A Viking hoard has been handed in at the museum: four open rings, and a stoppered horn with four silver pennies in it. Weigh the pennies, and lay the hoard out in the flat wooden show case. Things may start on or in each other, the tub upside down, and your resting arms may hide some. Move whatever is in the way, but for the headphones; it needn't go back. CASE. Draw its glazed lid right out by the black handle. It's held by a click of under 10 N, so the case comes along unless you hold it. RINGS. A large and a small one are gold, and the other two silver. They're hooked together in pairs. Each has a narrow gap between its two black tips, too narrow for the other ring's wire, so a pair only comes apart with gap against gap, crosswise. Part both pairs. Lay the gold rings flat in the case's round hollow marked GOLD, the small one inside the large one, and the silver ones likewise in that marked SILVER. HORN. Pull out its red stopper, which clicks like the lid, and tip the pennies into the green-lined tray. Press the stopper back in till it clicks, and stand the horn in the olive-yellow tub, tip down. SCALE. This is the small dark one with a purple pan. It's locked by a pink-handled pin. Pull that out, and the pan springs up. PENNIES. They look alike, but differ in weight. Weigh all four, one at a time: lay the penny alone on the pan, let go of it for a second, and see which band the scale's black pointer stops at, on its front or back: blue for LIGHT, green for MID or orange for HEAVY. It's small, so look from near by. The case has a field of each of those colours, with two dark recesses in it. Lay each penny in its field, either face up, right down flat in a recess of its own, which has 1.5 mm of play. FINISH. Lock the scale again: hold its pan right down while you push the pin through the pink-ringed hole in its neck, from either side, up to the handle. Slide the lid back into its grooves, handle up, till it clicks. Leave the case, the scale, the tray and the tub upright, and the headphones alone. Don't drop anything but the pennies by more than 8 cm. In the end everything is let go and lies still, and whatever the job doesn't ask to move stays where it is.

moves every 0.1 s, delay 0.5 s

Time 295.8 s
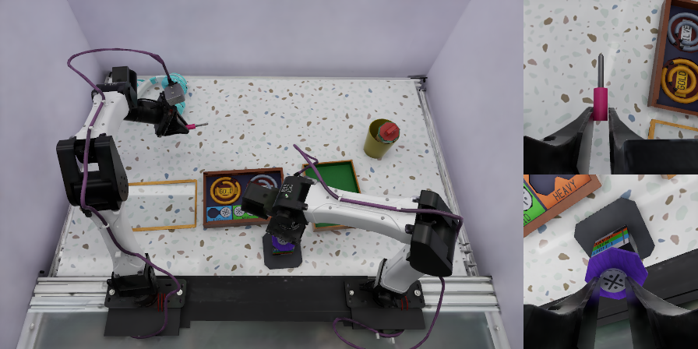C561 R521714328511595528591502458029 L455706403583551522527498404014

R506494498
R503494499
R501494500
R500494501
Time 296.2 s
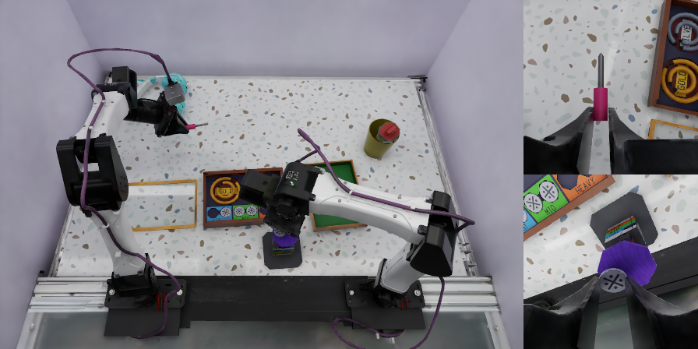C561 R518701329508595529590505458029 L455706403583551522527498404014

R499495501
R500498501
hold
hold
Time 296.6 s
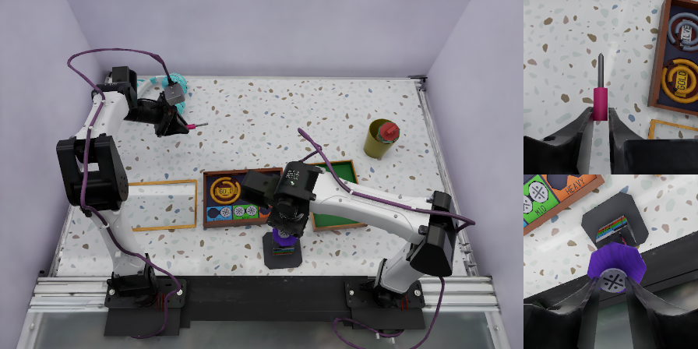C561 R520701328511595528591502458029 L455706403583551522527498404014

hold
R497489509
R495477518
R489479531
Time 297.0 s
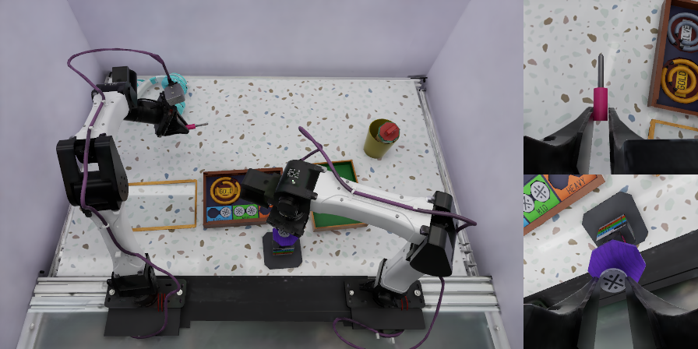C561 R520700328511595528591502458029 L455706403583551522527498404014

R489489539
R492501542499500497490
R492515538498498497490
R491524534499498498490
R490530531
R488537528501497501490
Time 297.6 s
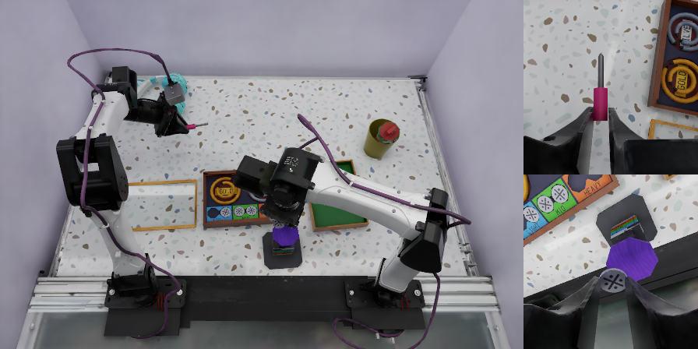C561 R517694332508595529590505457029 L455706403583551522527498404014

R489543526501497502490
R491548523
R492535519
R491535518501499503490
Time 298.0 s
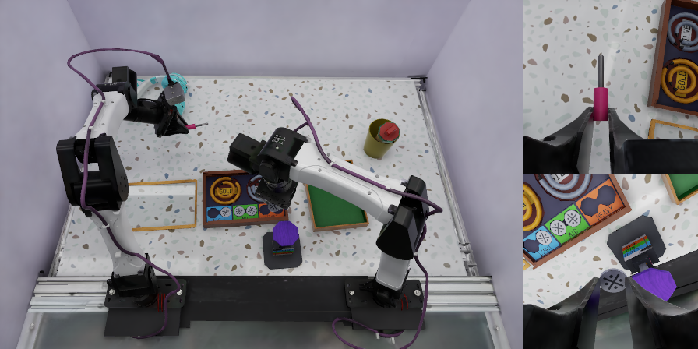C561 R514697343513595527589501455029 L455706403583551522527498404014

R492535517501499503490
R494538516
R496538515
R496526512
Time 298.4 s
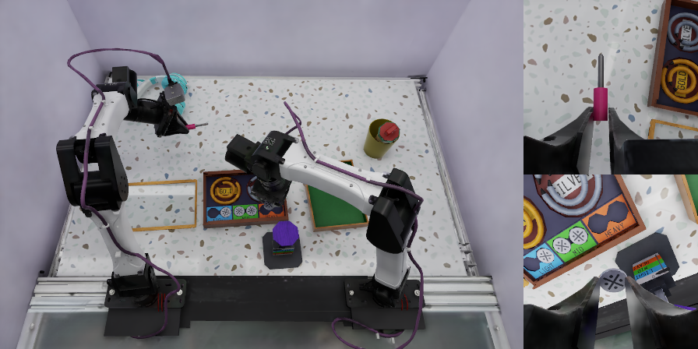C561 R512710350514595527590499456029 L455706403583551522527498404014

R497521510501499503490
R499518508
R501520507
R502519506
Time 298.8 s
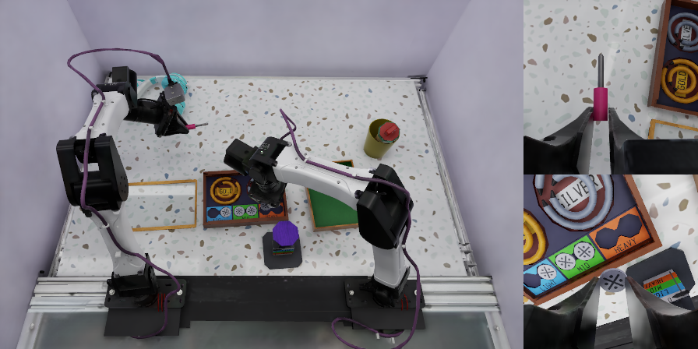C561 R510719353513595527590500457029 L455706403583551522527498404014

R501518506
R502518505
R503517505
R503517505
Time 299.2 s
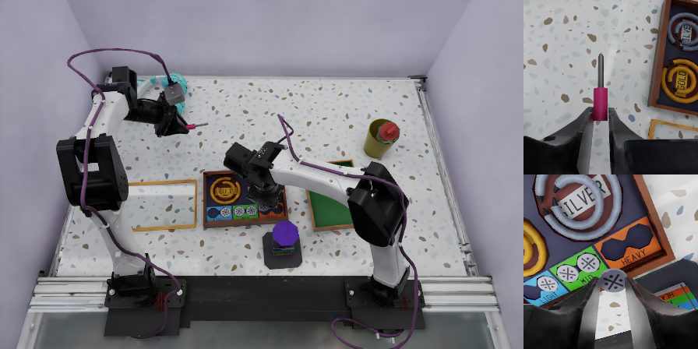C561 R509725355512595528590501457029 L455706403583551522527498404014

R503514505
R503512504
R504509503
R505508503
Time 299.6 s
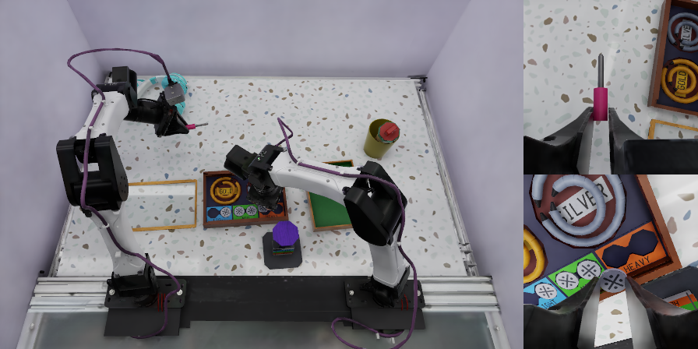C561 R508728355511595529590502457029 L455706403583551522527498404014

R505508502
R505508502
R504506502
R501503501
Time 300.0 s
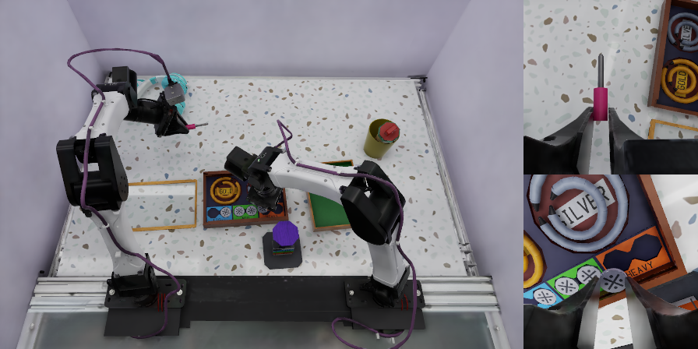C561 R508730356511595529590503457029 L455706403583551522527498404014

hold
R498500499
R499500498
R499500498
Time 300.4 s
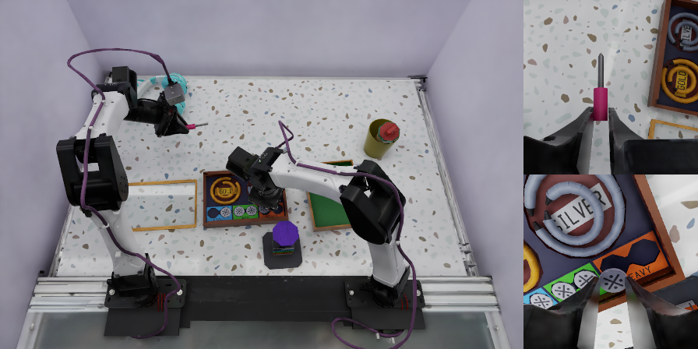C561 R509732357512595529590502457029 L455706403583551522527498404014

hold
hold
hold
hold
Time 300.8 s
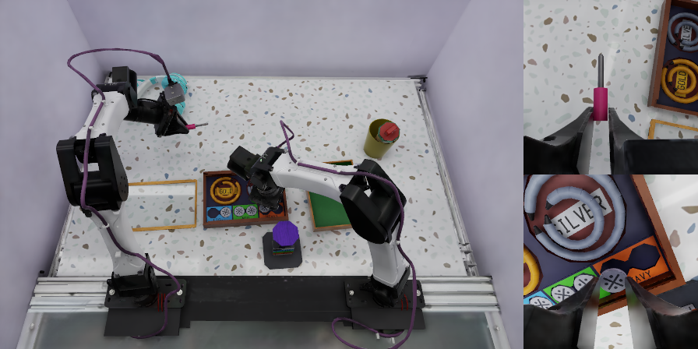C561 R509732357511595529590502457029 L455706403583551522527498404014

R501503500
R502505501
R502507502
R502508503
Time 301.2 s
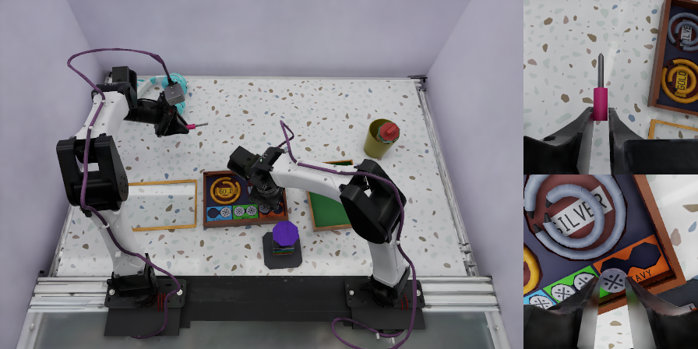C561 R509732357511595528591502458029 L455706403583551522527498404014

R501508503
R500506502
R499504502
R499502502
R500501502
hold
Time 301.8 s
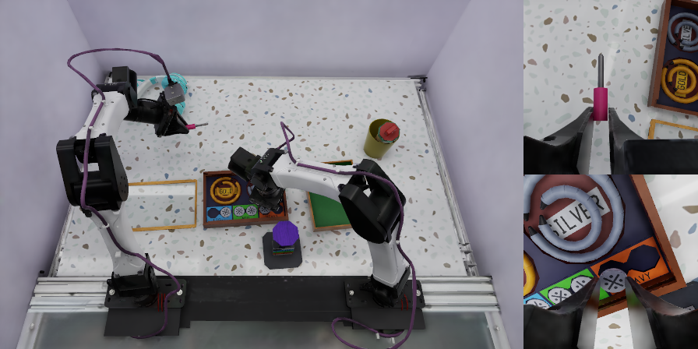C561 R510733357511595528590502457029 L455706403583551522527498404014

hold
hold
hold
hold
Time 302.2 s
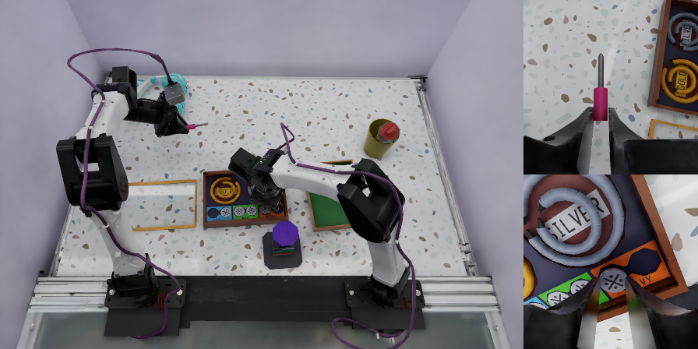C561 R510735357511595528590502457029 L455706403583551522527498404014

hold
hold
R500500500501500499514
R500500500501500499511
R500500500501500499511
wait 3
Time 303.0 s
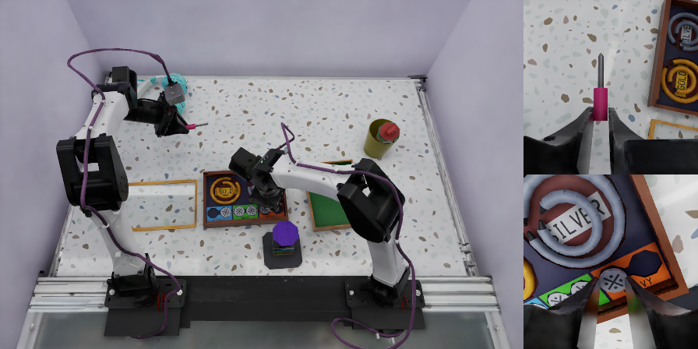C561 R510735357511595528590502457029 L455706403583551522527498404014

hold
hold
hold
hold
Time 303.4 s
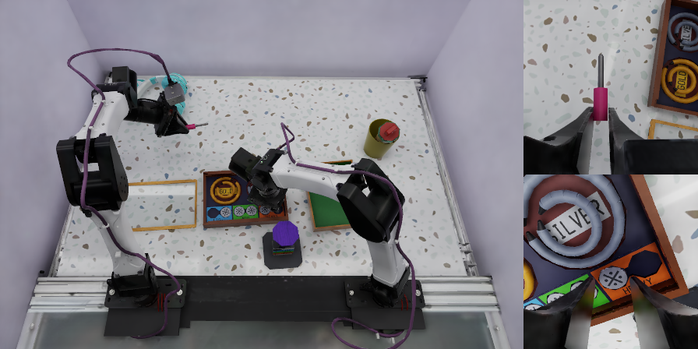C561 R510735357511595528590502457039 L455706403583551522527498404014

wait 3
R500486500 L507503487499502500490
R501473499499500501500 L514506474499503499490
R501469500 L516506471499503499490
R504459498503496503485 L518500468501503499490
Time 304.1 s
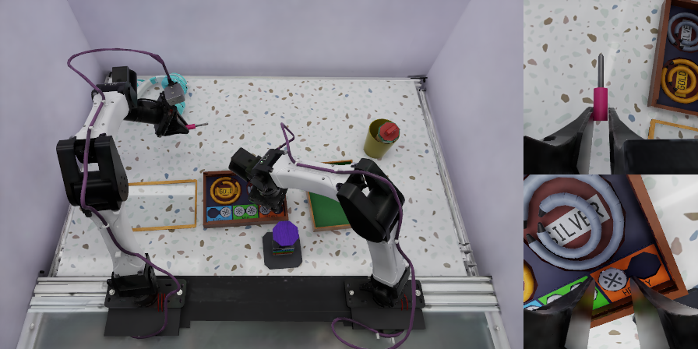C561 R510735358512595529590502457039 L455706403583551522527498404014

R510452494506491503485 L520495470504504499490
R515444491509488504489 L521499464502504499490
R521443491511486503484 L522501462501503498490
R525449490511484501484 L522503462501503498490
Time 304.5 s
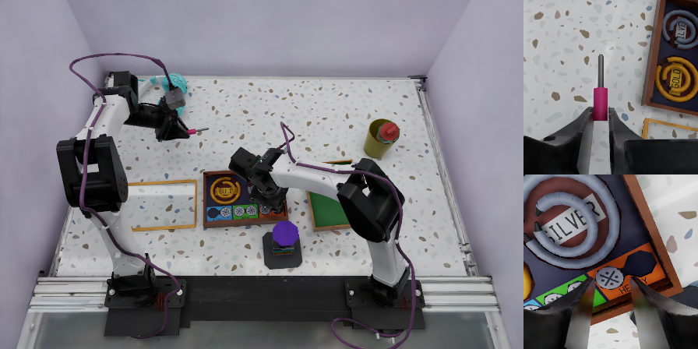C561 R511734357513595528590500457039 L456709399583552520527494404014

R526455490511483499489 L522504462501503498490
R524460488511483499490 L522503463501503498490
R522462488511483499492 L522503463501503497490
R520463487512483500500 L522504463501503497490
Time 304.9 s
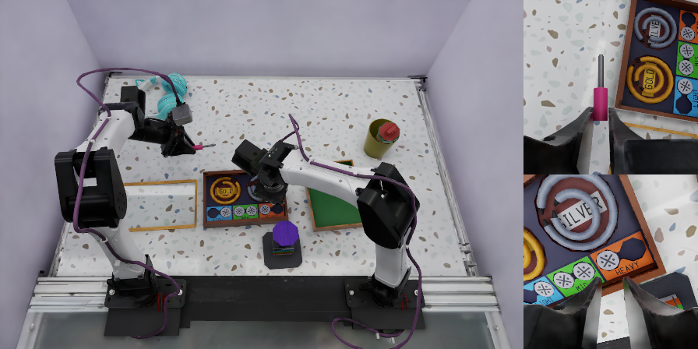C561 R513722357508594534592506462023 L461710387584552516523492403014

R517469487512483500500 L522504462501503497490
R514475486511483500500 L522504463501503497490
R509478487511484500500 L522504463500503497490
R503484493509488501500 L516502477
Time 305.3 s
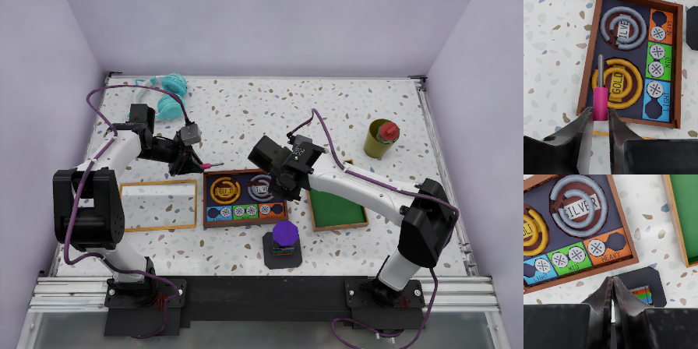C561 R519708355501590544596511475002 L467713373585552512520490402014

R499486495510488502500 L516503477
R498488495511487503500 L516504475500501498490
R498487492513485503500 L520507464499502498490
R497486495511488504500 L514504476
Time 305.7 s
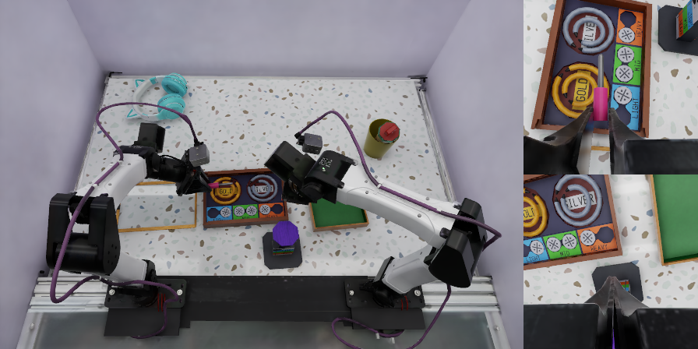C561 R525699350494585552599512491000 L474715359586550508516489402014

R495485495512488505500 L513505478500500499490
R494488495512488505500 L514507477500499500490
R494490491513485504500 L517511467499500500490
R493489494511489505500 L514507477
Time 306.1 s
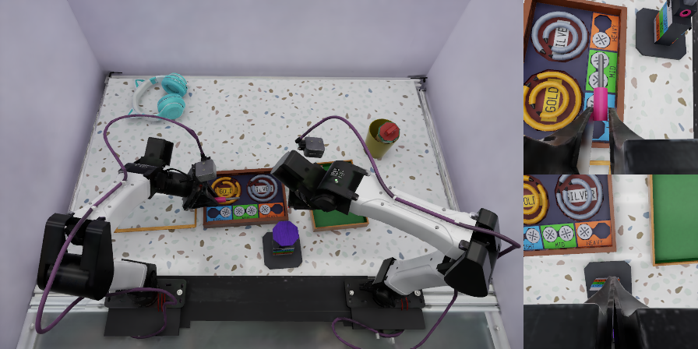C561 R527697347489582557599511503000 L479716349587549504512487402014

R492488495512489506500 L513505482501498500490
R491489494512488505500 L515507481500498500490
R491492489513486505500 L518510471500499500490
R491490493511489505500 L514507480
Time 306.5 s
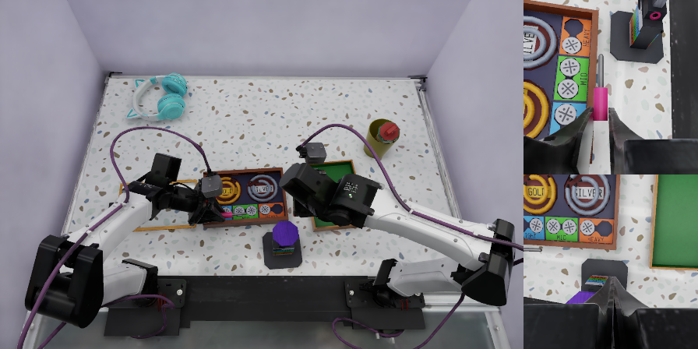C561 R527696344481576562598512515000 L484718338588547500508485402014

R490489492513487506500 L522503493501495499490
R490490491515485506500 L530502502501494499490
R491492491513487506500 L527502504502495499490
R490490491514485507500 L518502508502494499490
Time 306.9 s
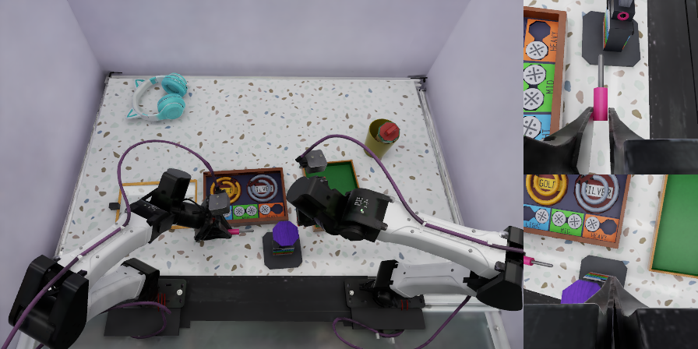C561 R527695341475572565596511525000 L488719330589546497506483402014

R488488491516484508500 L508500514503492499490
R486492486516483507500 L505497513504494498490
R486492484515484507500 L503499510504495499490
R486489491511489507500 L502500509504496499490
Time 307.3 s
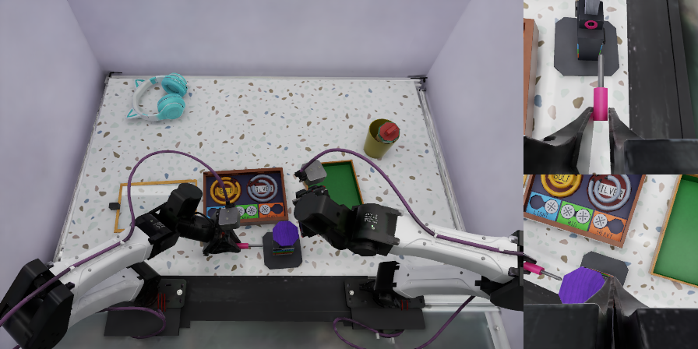C561 R526695336464564567591509541000 L495720320588546492500481402014

R487493495508493506500 L502500508504497499490
R487495496506496506500 L502499507503498499490
R487498495505496505500 L501499505
R487499494504496505500 L501500502
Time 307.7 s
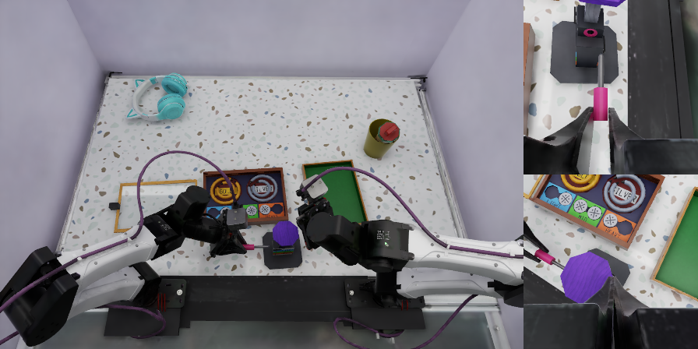C561 R526696331451555568583505556000 L497721321588547494504480402014

R488499496503497505500
R488499495503497505500
R488499495503497505500 L499502499
R489499495503497506500 L499502499
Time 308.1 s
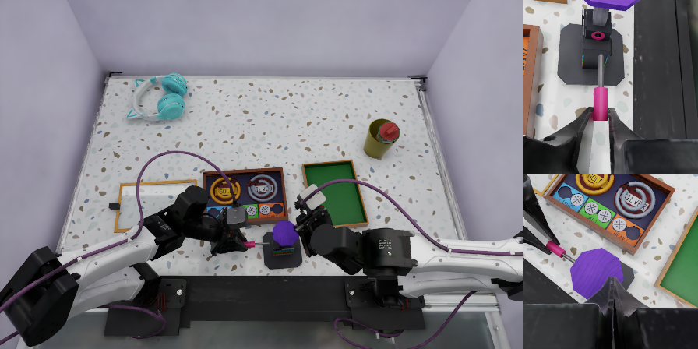C561 R524697328446550567579502562000 L498721322589546497506483402014

R490497497502498506500
R492494499502499505500
R492492499502499505500
R492492499501499505500
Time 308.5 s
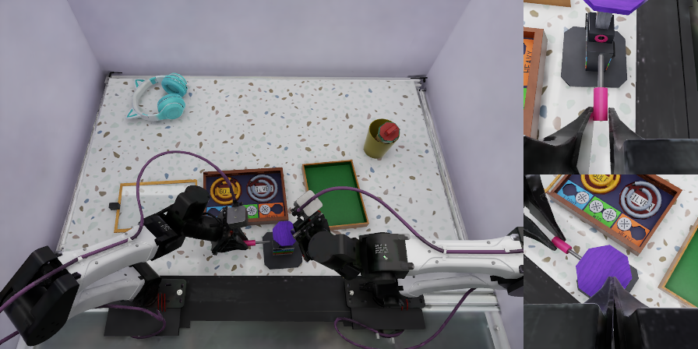C561 R522698327444549567577501563000 L498721323589546498506484402014

R492492499501499505500
R494493500501499505500
R496495500501499503500
R498497499
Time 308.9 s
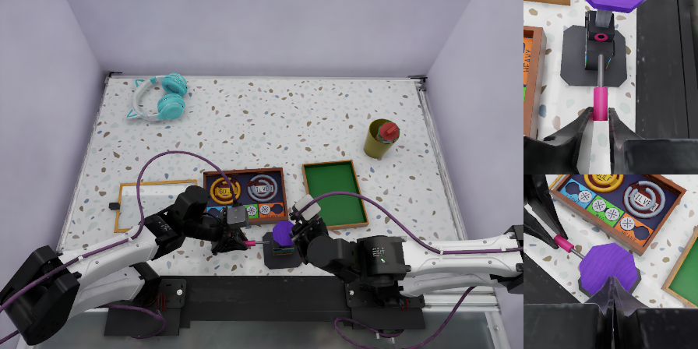C561 R521700326443548567577500564000 L498721323589546498506483402014

hold
hold
hold
hold
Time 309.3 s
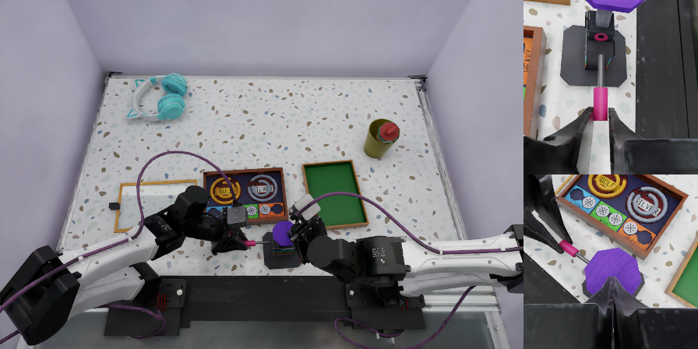C561 R520699326442546567576502565000 L498721323589546498506483402014

R501502501
R501502500
hold
hold
